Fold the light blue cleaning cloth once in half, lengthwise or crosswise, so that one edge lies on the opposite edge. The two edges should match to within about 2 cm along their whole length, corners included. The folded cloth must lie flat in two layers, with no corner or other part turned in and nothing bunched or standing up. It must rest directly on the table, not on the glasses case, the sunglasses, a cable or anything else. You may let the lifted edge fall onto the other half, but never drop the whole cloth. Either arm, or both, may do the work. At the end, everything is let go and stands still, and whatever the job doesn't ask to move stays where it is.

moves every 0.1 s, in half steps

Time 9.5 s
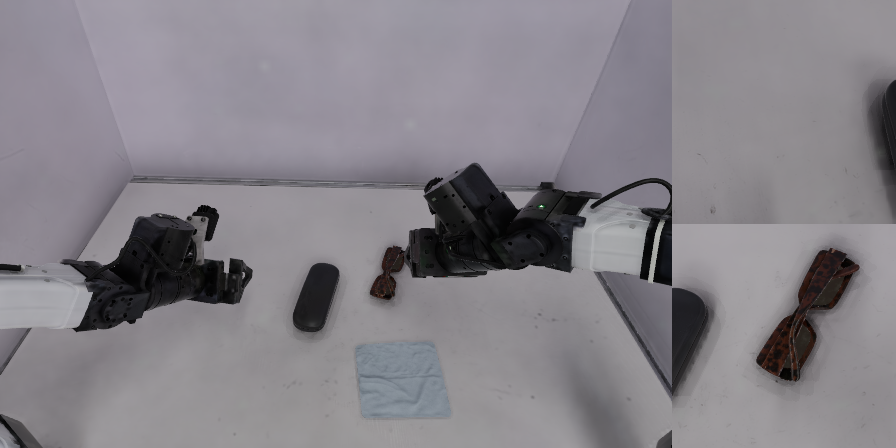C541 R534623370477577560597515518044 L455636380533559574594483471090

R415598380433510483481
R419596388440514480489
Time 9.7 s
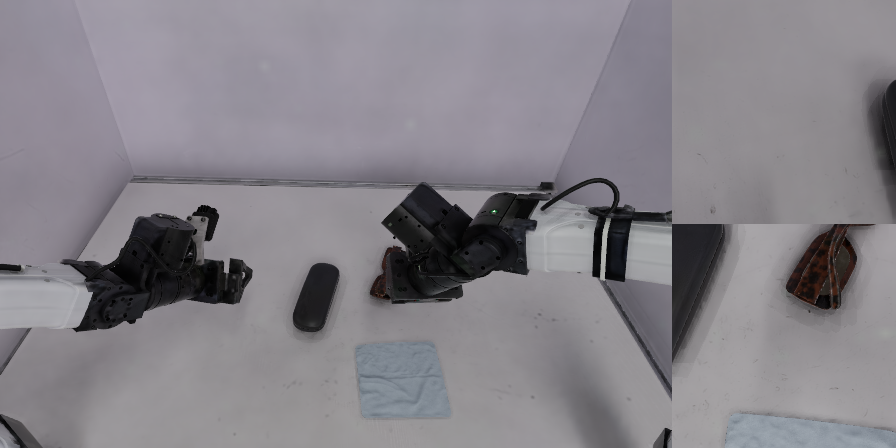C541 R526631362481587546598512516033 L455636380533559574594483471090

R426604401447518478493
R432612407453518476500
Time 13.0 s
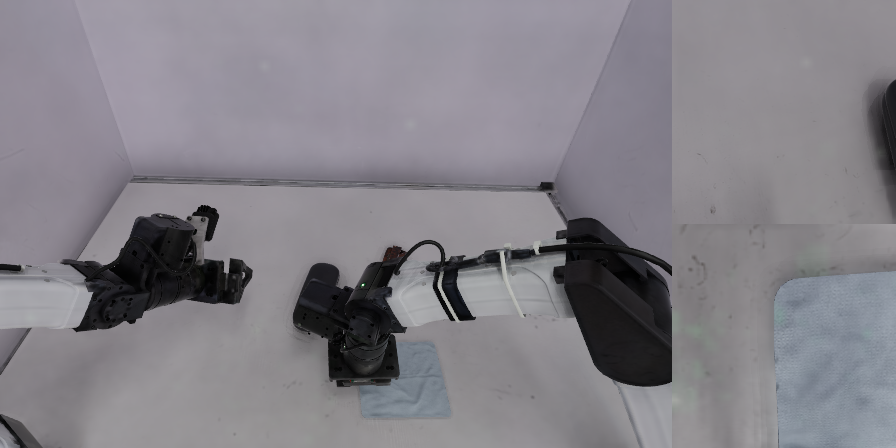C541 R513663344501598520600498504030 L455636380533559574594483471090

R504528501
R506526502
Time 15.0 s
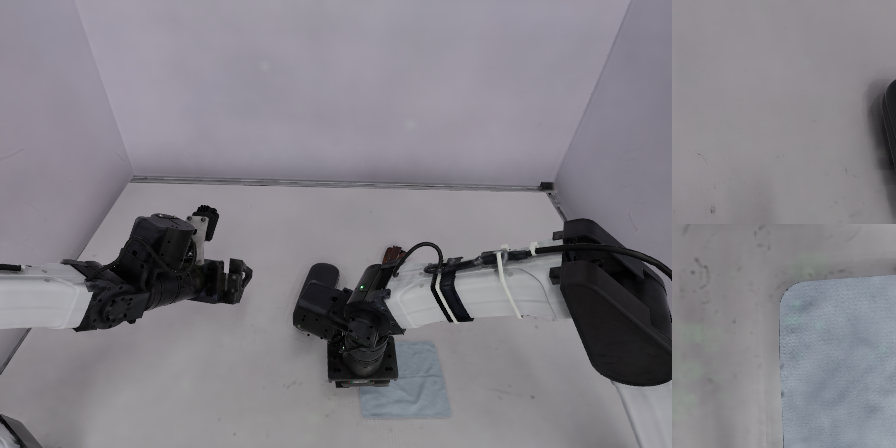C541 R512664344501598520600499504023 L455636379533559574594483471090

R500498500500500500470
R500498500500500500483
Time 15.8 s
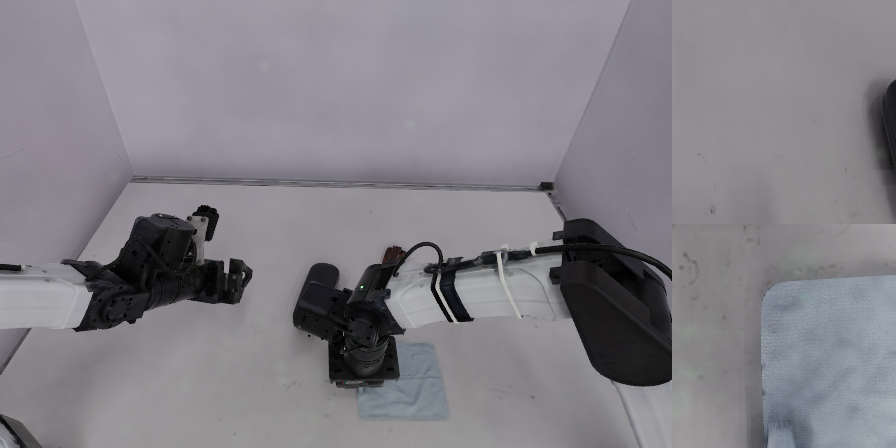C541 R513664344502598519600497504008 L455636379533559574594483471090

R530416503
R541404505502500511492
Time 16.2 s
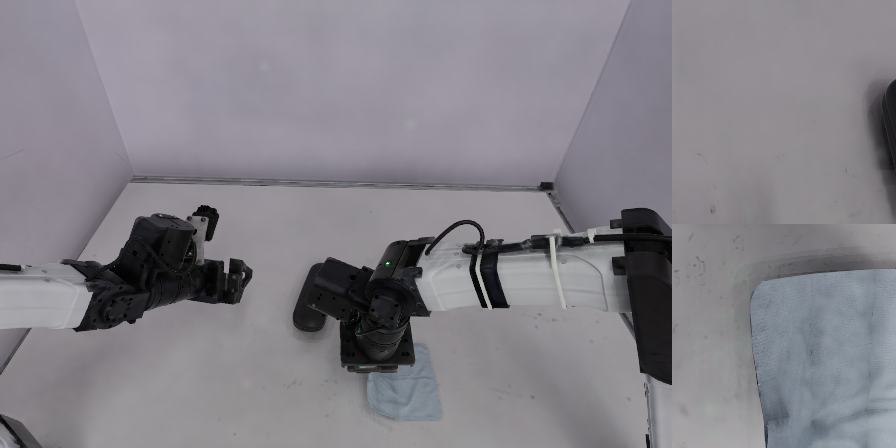C541 R517651344497598522600502503008 L455636379533559574594483471090

R556464504498500513492
R537488500494498511492
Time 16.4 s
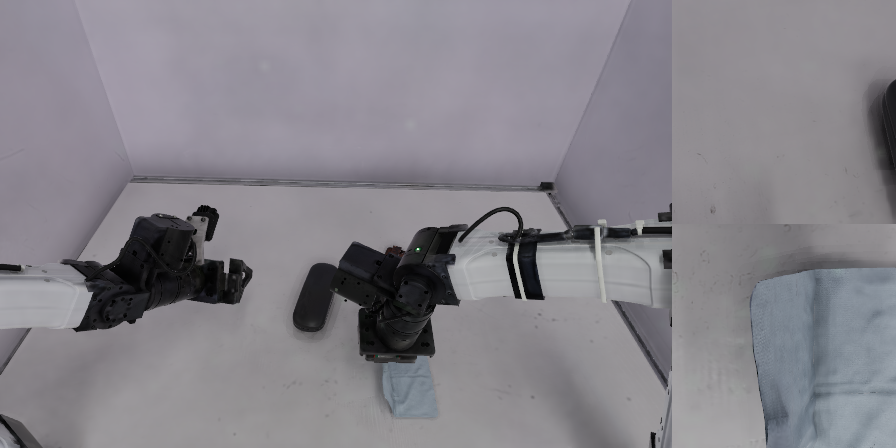C541 R522647344495597522600505502008 L455636379533559574594483471090

R525500496494496511492
R518498499496496512492
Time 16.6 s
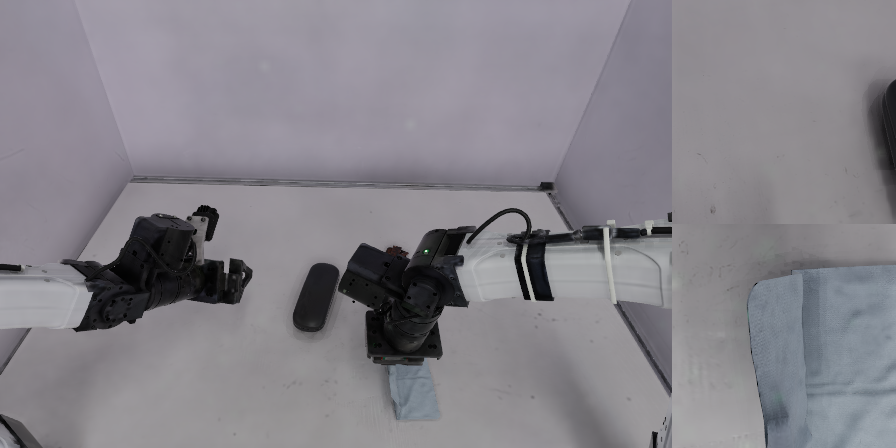C541 R524648344495598520600505503008 L455636379533559574594483471090

R516490502497496515492
R513484502498498516492
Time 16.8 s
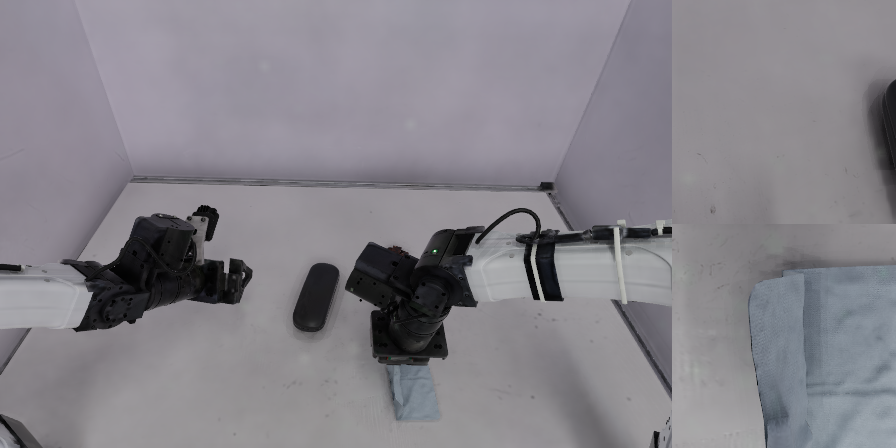C541 R526647344493598520600506503008 L455636379533559574594483471090

R510486503498498516492
R506492502499498512492
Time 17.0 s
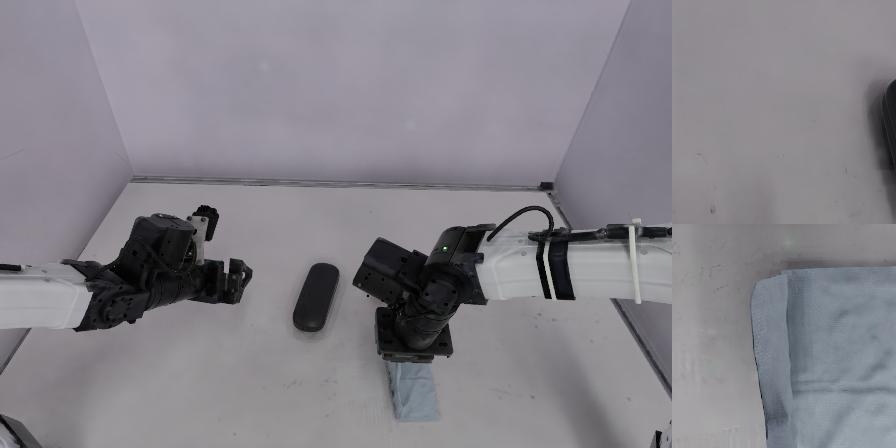C541 R527646344491597520600509503008 L455636379533559574594483471090

R502496501498498509492
R500498500497498508492
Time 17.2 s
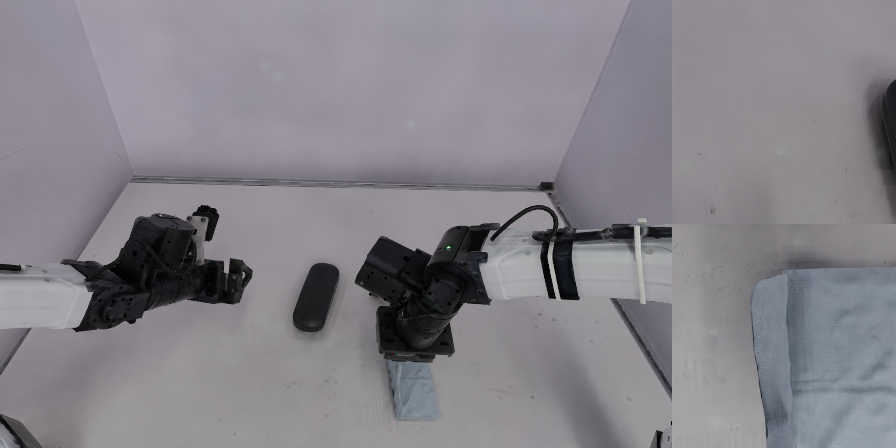C541 R527646344490597520600509503008 L455636379533559574594483471090

R502500501498498506492
R502500501498498506492
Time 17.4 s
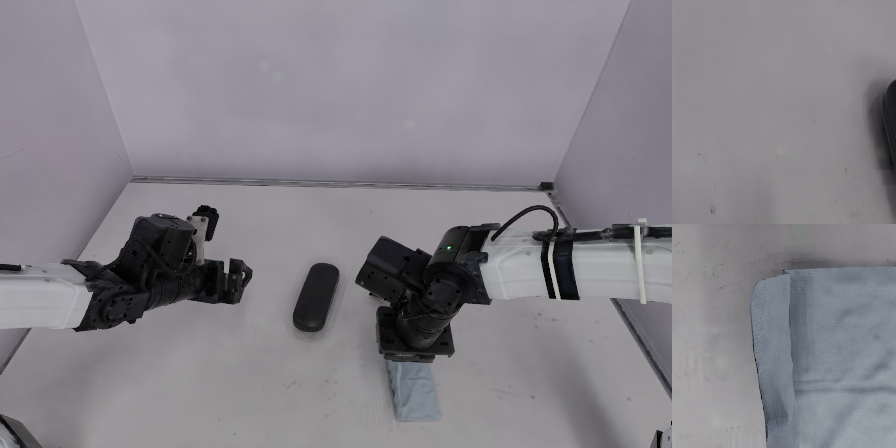C541 R527646344490597520599510503008 L455636379533559574594483471090

R502498501498498506492
R523502502499498522492
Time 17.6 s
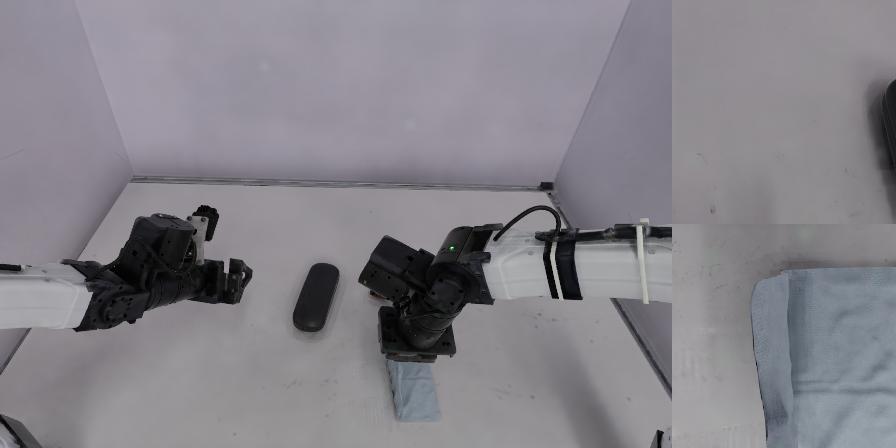C541 R527646344488597519599512503008 L455636379533559574594483471090

R542506504498498536492
R558512503497500548492
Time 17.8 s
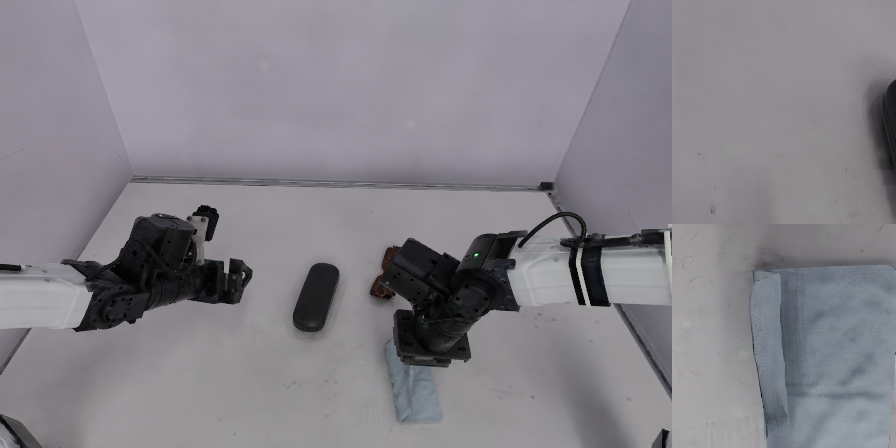C541 R534648343482597518598518502008 L455636379533559574594483471090

R546508509501498556492
R523512512502496561492
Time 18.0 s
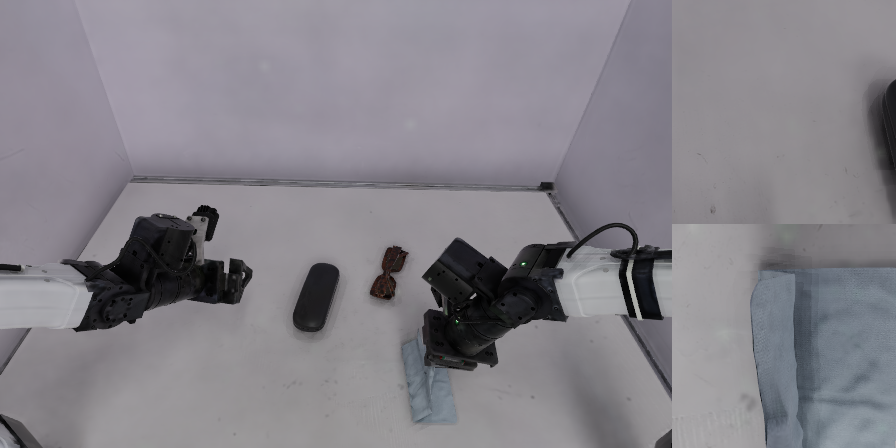C541 R541649344471594518595530499008 L455636379533559574594483471090

R514518511504492562492
R509516512503492564492
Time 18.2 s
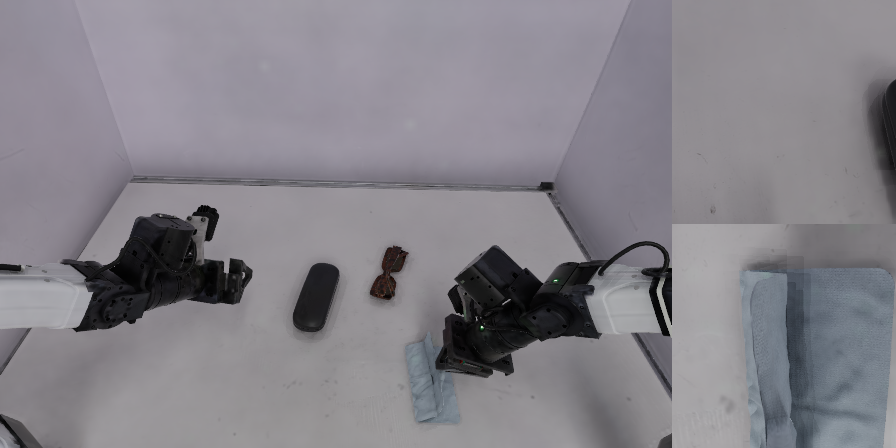C541 R545653344459590518591542498008 L455636379533559574594483471090

R506510512504490565492
R499498512506490566492
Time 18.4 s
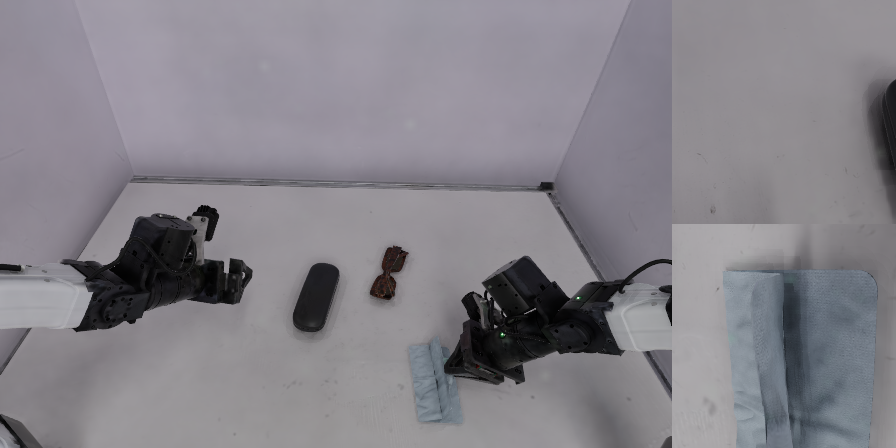C541 R549655344448584518584553496008 L455636379533559574594483471090

R499490512507488568492
R496486509507488565492
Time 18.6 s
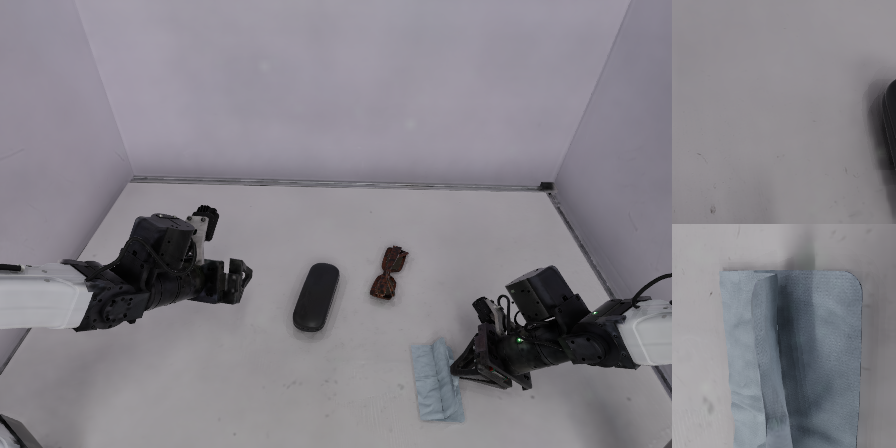C541 R551657344437576518576564495008 L455636379533559574594483471090

R494484508509488559492
R486480505509486549492
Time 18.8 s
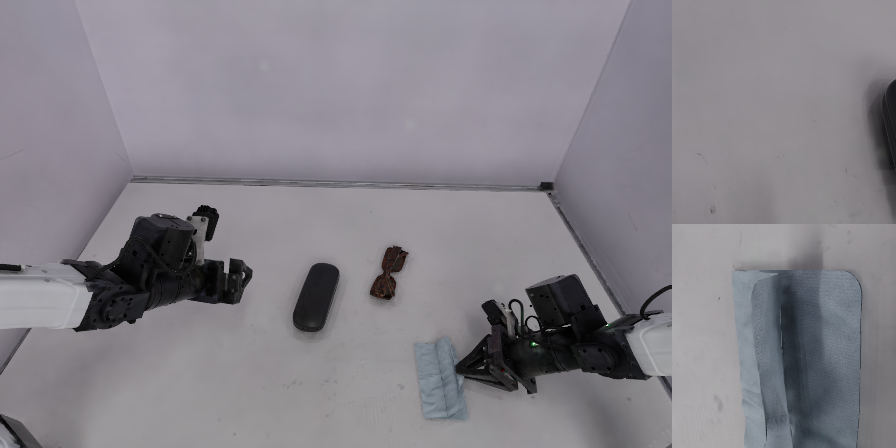C541 R553657345429567519568573495008 L455636379533559574594483471090

R483486503509486539492
R484494501506488532492
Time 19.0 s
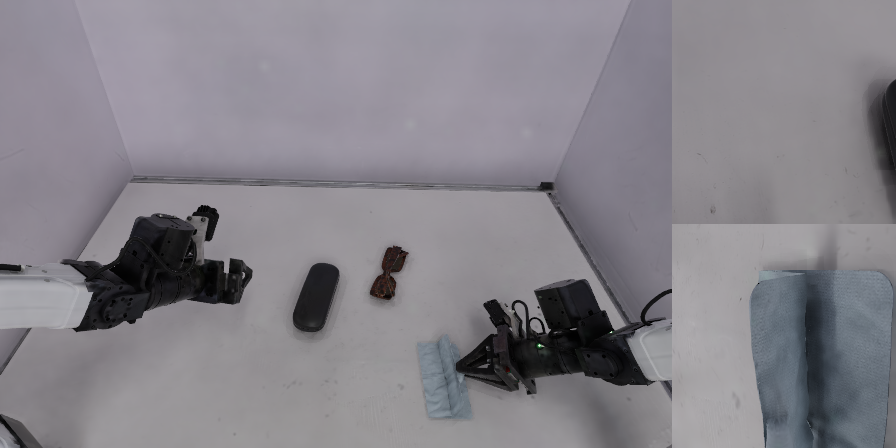C541 R553656345423561519562579497008 L455636379533559574594483471090

R490500500504490528492
R496504499502492524492
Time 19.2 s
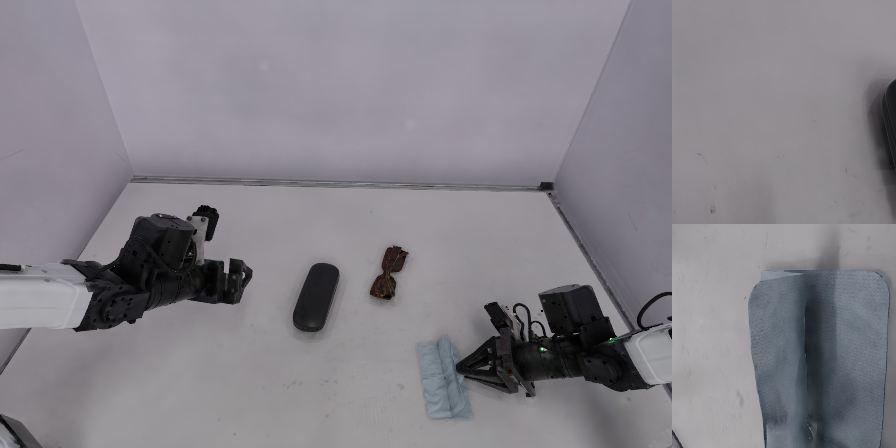C541 R553657345420557519557582498008 L455636379533559574594483471090

R497504500502492524492
R493502500503492520492
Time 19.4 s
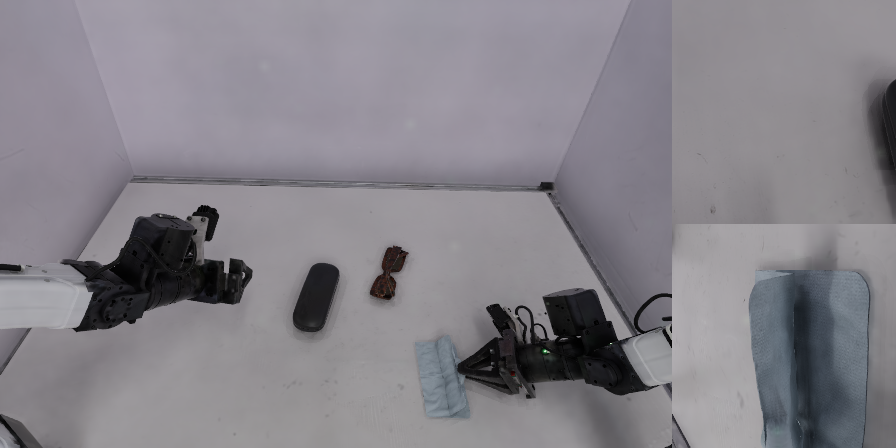C541 R554658346418553519554584497008 L455636379533559574594483471090

R491498498502492514492
R490494497502492511492
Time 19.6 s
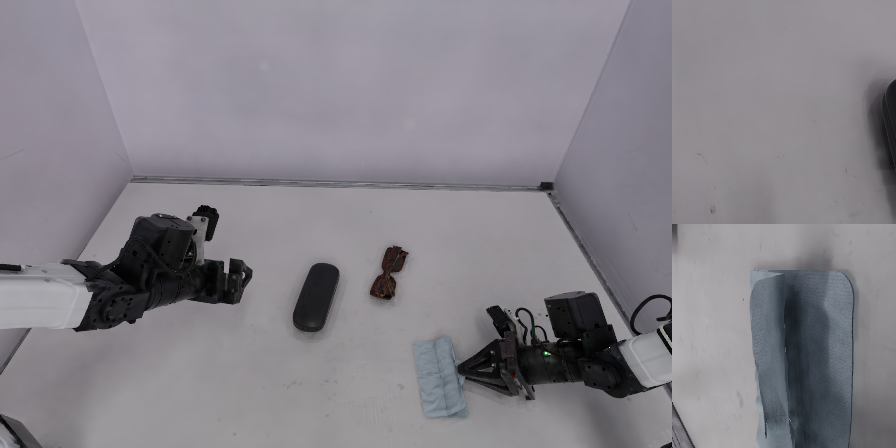C541 R553658346416551519552585498008 L455636379533559574594483471090

R490492497501492508492
R492496497500494507492
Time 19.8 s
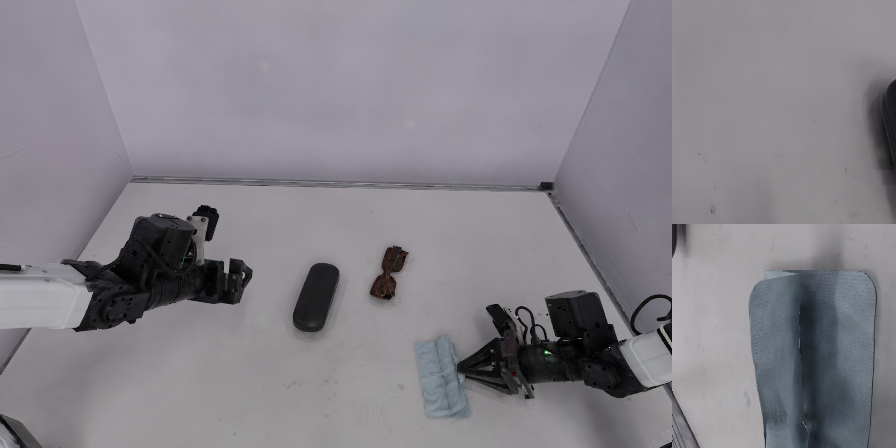C541 R553658346416550519551586499008 L455636379533559574594483471090

R492500497499494504492
R494500498499496504492
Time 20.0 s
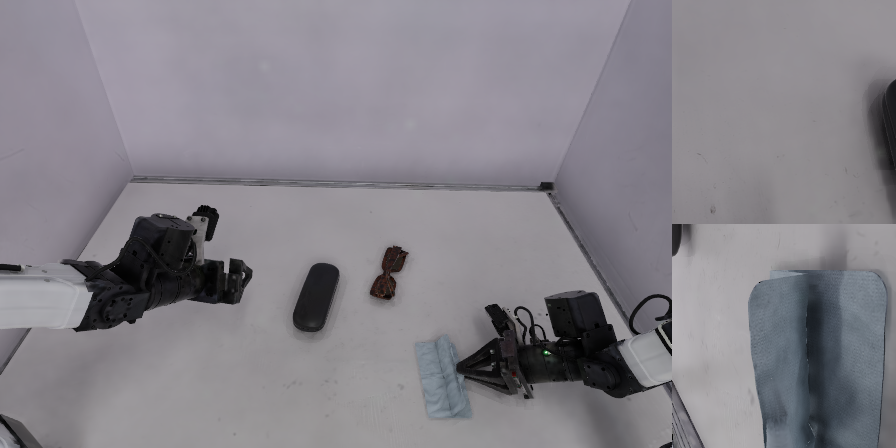C541 R553658345415549517550587500008 L455636379533559574594483471090

R497502498
hold
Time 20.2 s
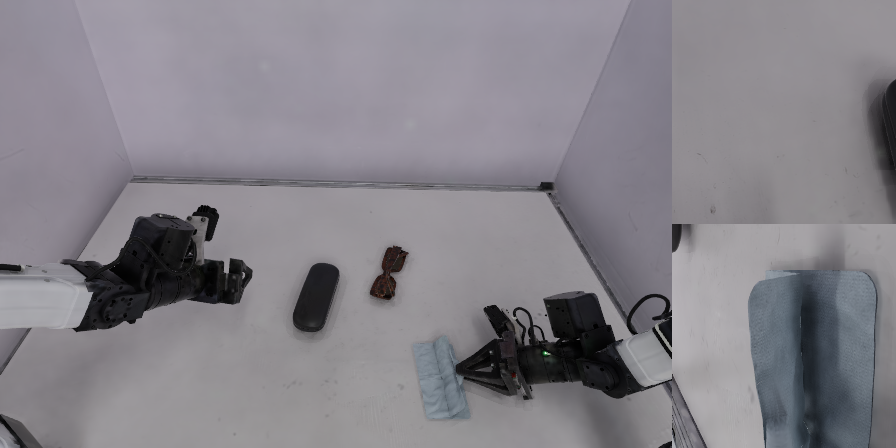C541 R552658345414549517549587500008 L455636379533559574594483471090

hold
hold
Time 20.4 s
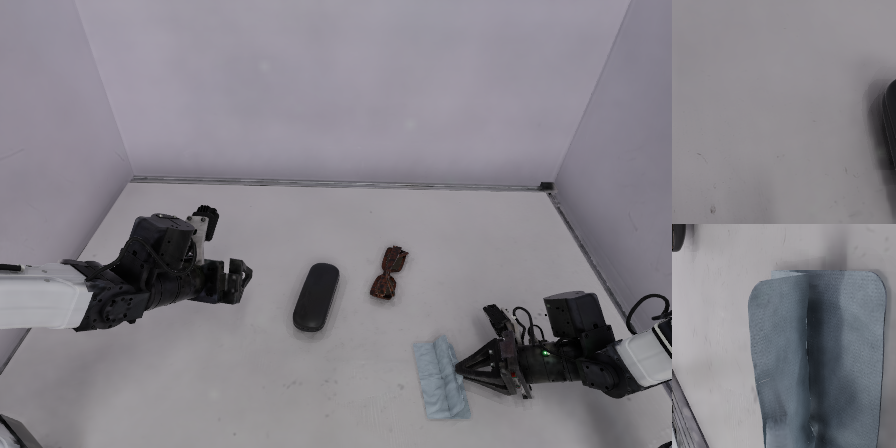C541 R552658345414548517549587501008 L455636379533559574594483471090

hold
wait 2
R500502500498500499514
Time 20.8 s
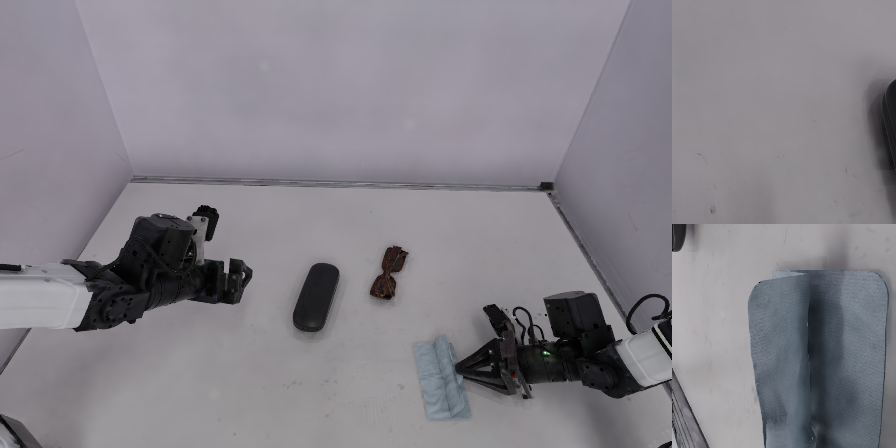C541 R552658345414548517549587501008 L455636379533559574594483471090

R500502500498500499512
R500502500498500499511
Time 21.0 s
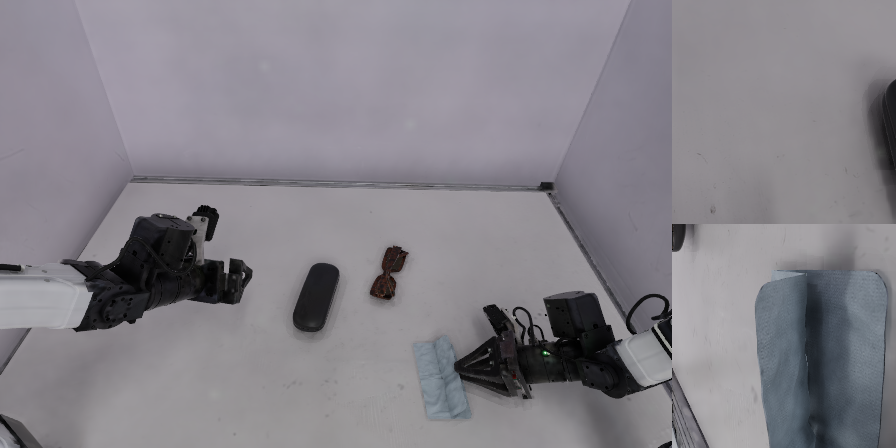C541 R552658345414548517549587501020 L455636379533559574594483471090

hold
hold
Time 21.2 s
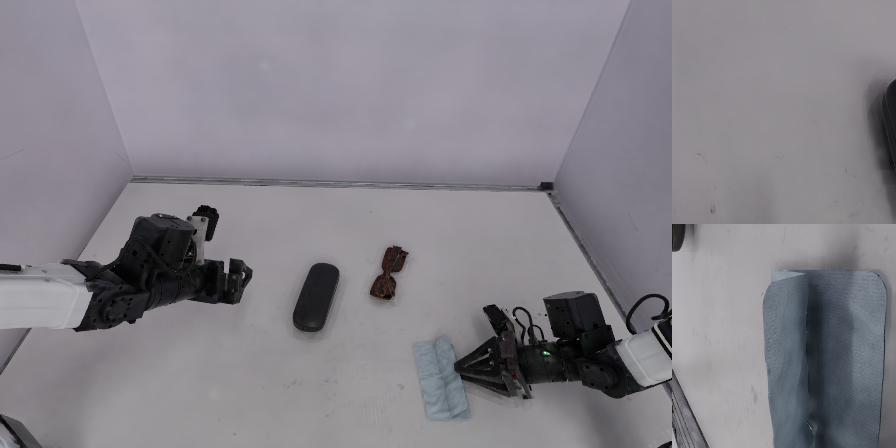C541 R552658345414548517549587501020 L455636379533559574594483471090

hold
R507486500
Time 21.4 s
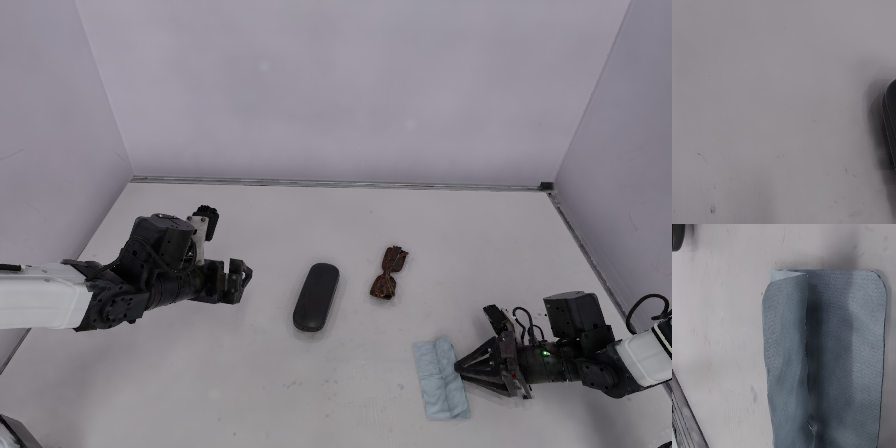C541 R552658345414548516549587500020 L455636379533559574594483471090

R513470502
R525440503502500491500
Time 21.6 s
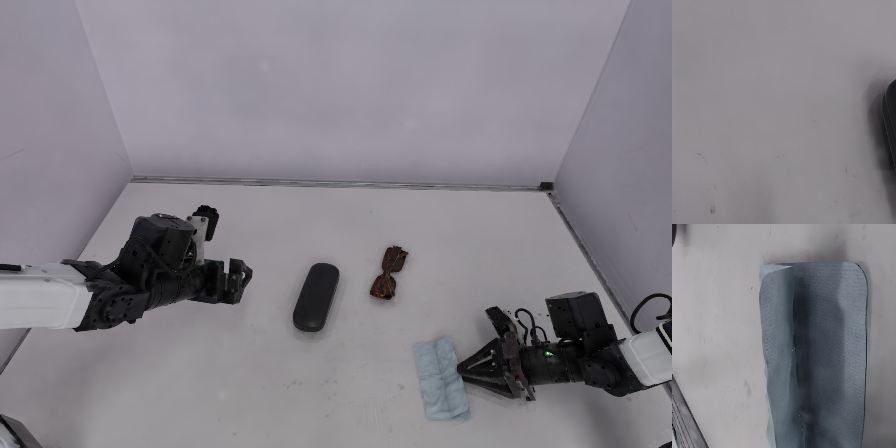C541 R554657345415550516550587498020 L455636379533559574594483471090

R530412507505498486500
R532392501503498472530
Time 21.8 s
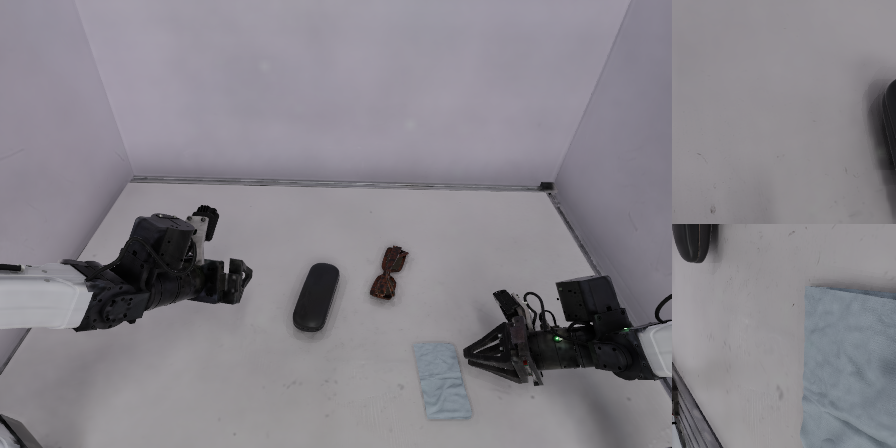C541 R555647348415549520551586504025 L455636379533559574594483471090

R537394487495498459530
R536416475486500452540
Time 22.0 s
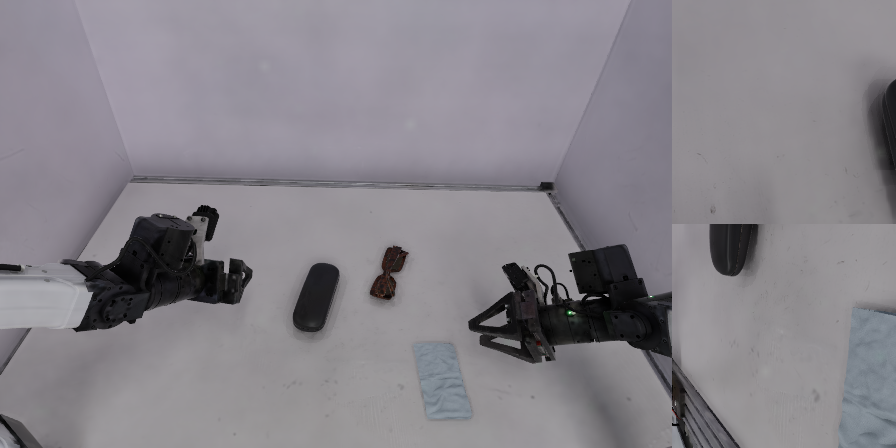C541 R557636350418553522556582508052 L455636379533559574594483471090

R537438467482502450540
R530482463480502460533
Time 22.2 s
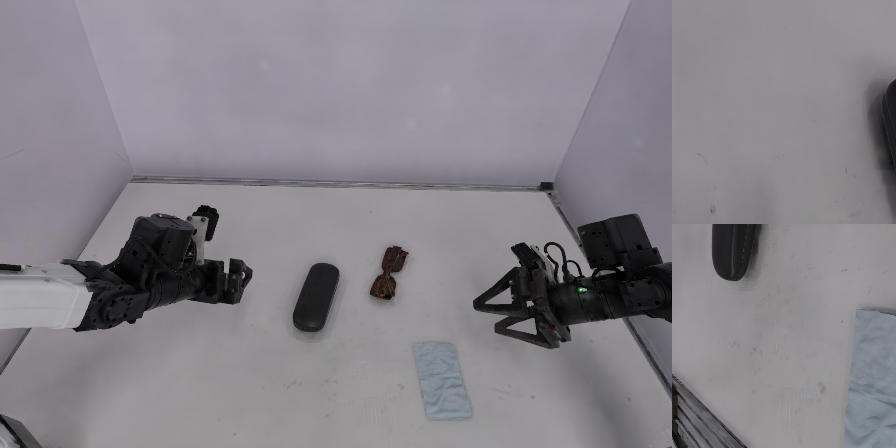C541 R558629350424561522563577506082 L455636379533559574594483471090

R523510462481500471513
R519520471487500481500
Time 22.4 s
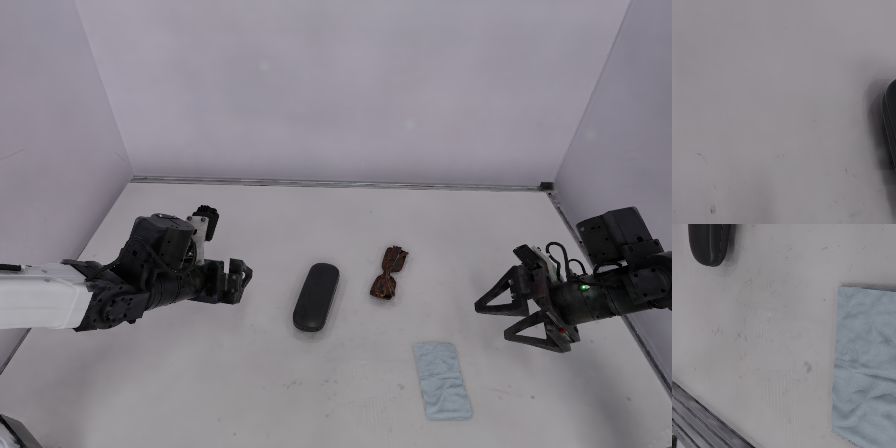C541 R560630348427566518568574502088 L455636379533559574594483471090

R513512482494500488500
R506504492499500492500
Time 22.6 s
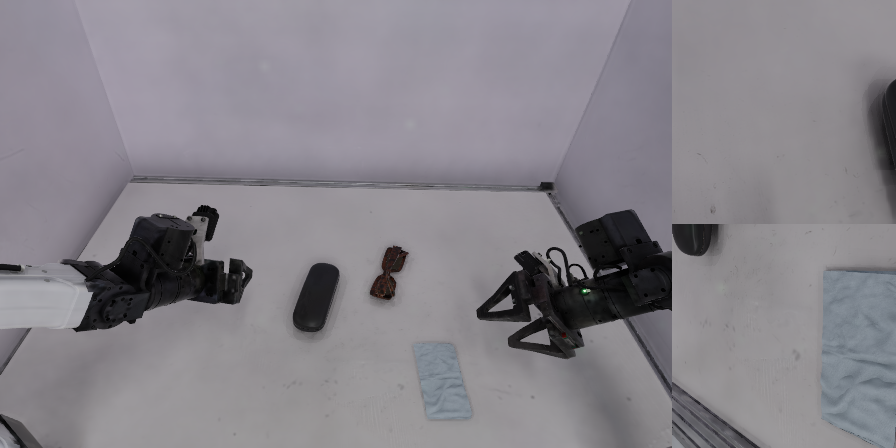C541 R561631346429568516569572500088 L455636379533559574594483471090

R504498498502500494500
R503496500504500495500
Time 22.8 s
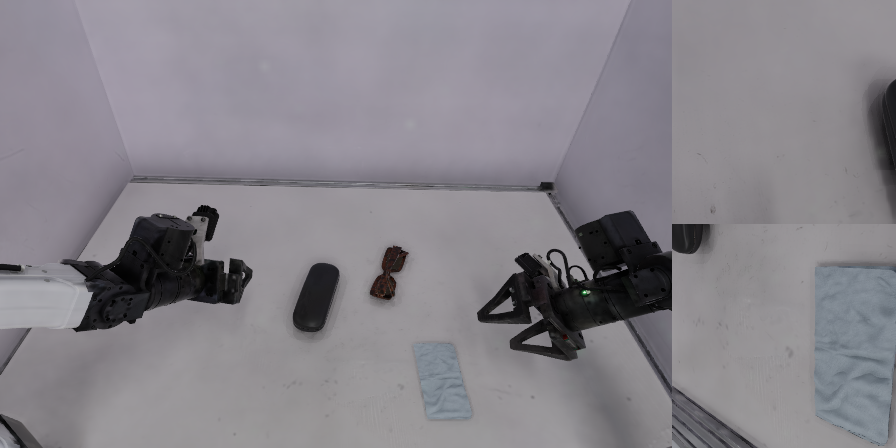C541 R561631346430570516571571500088 L455636379533559574594483471090

R499494502
R498492503
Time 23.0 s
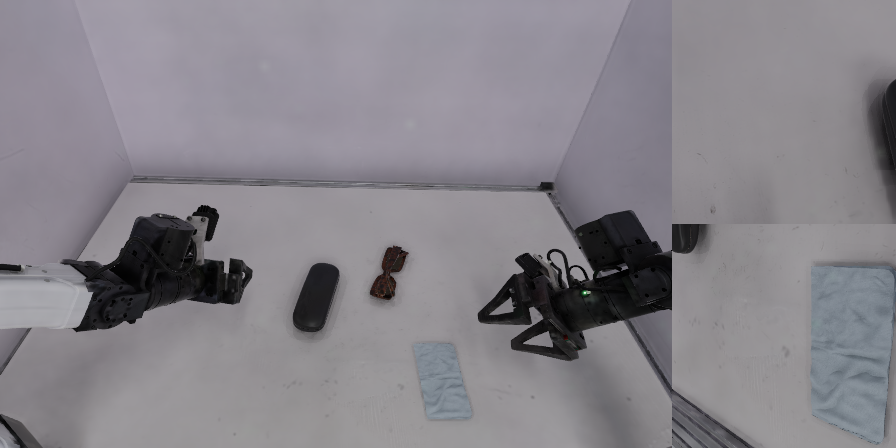C541 R561631346431570516571570500088 L455636379533559574594483471090

R498492503
R498496503
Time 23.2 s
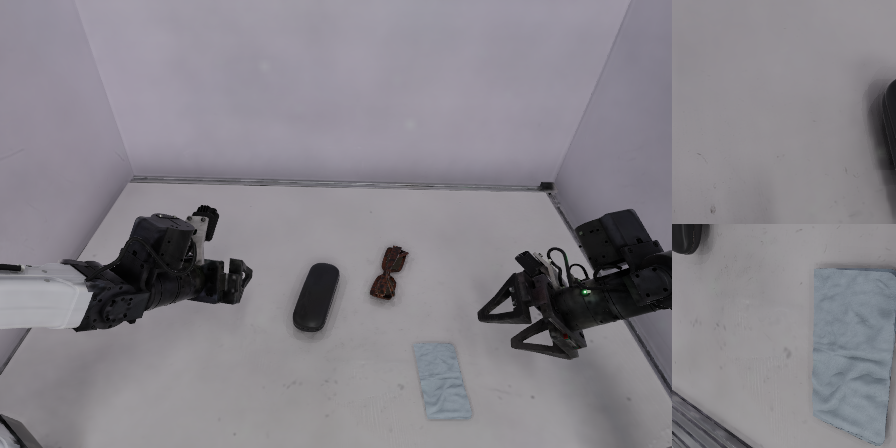C541 R561631346431570517571570501088 L455636379533559574594483471090

R499498502
hold
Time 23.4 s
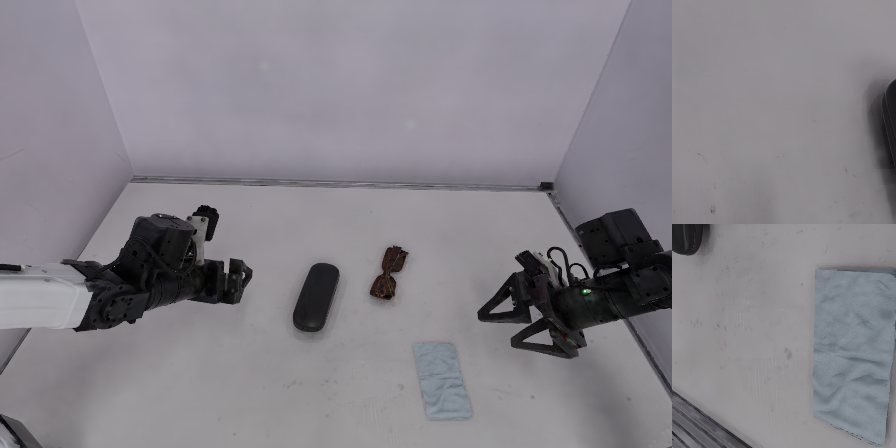C541 R561631346431570517571570501088 L455636379533559574594483471090

hold
hold
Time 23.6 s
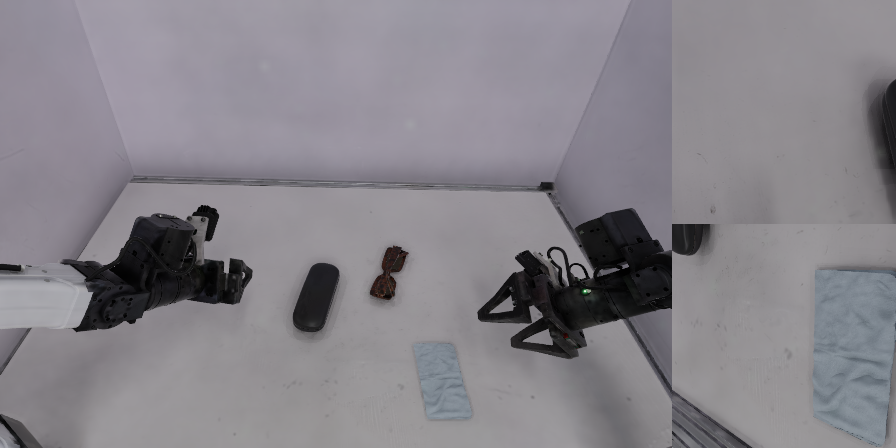C541 R561631346431570517571570501088 L455636379533559574594483471090

hold
hold
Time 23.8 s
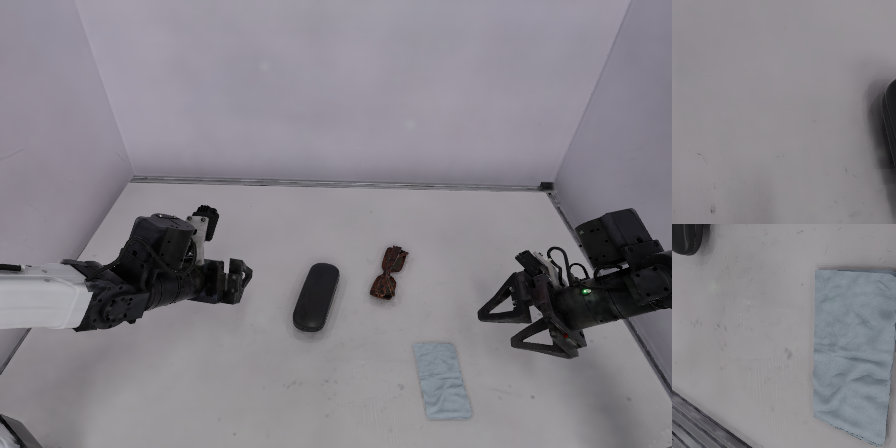C541 R561631346431570517571570501088 L455636379533559574594483471090

hold
hold
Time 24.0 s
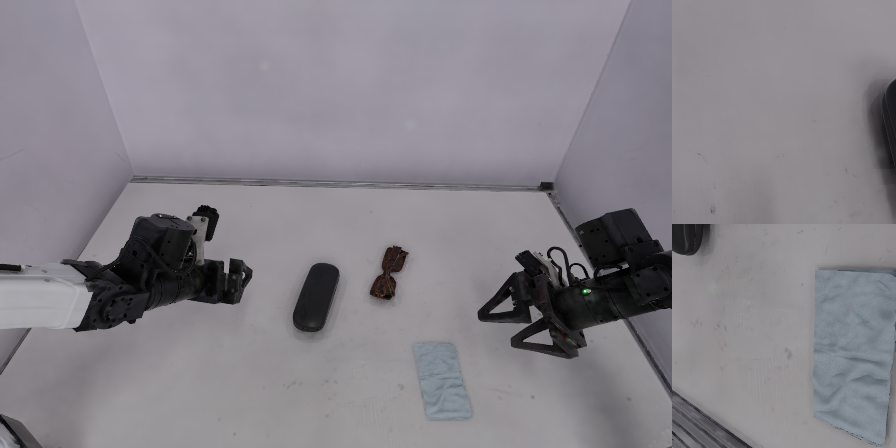C541 R561631346431570517571570501088 L455636379533559574594483471090

hold
hold
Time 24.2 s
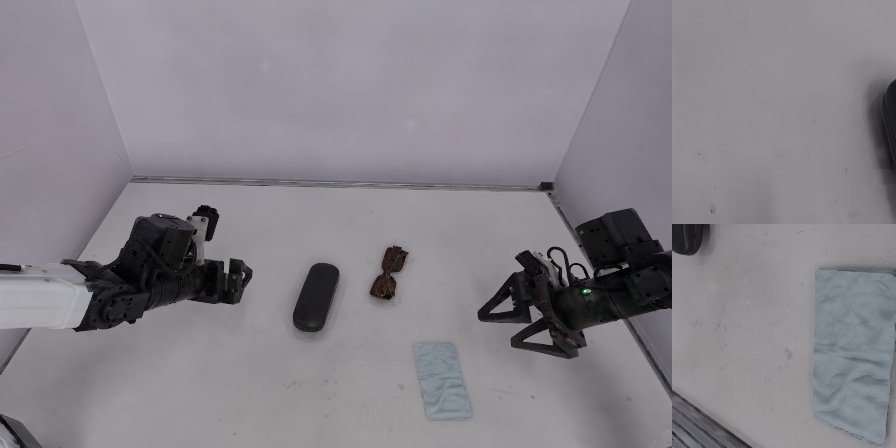C541 R561631346431570517571570501088 L455636379533559574594483471090

hold
hold
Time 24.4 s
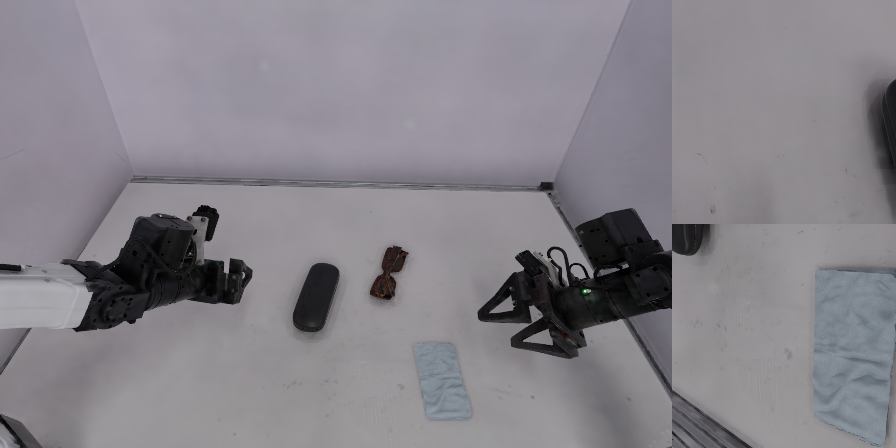C541 R561631346431570517571570501088 L455636379533559574594483471090

done
